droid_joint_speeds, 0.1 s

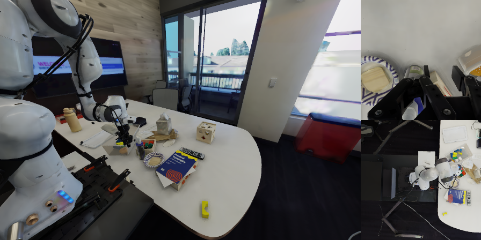R joints 18 21 -1 -153 0 173 18, 377 113 150, -3 -2 -100, 5 100 -2, 40. Camera -6 -540 655, 78 45 -44, 49 -87 -1

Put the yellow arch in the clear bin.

[-0.78, -0.09, 0.01, -0.38, -0.28, 0.28, -0.67, 0.55]
